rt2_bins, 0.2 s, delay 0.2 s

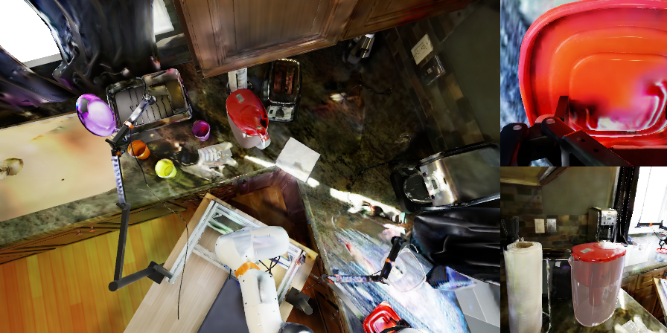R -20 -637 9, 10 26 -96, -91 41 2, 84. Camera 37 39 1354, 18 10 -98, 50 -86 1

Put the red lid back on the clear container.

0 129 128 128 130 127 128 57
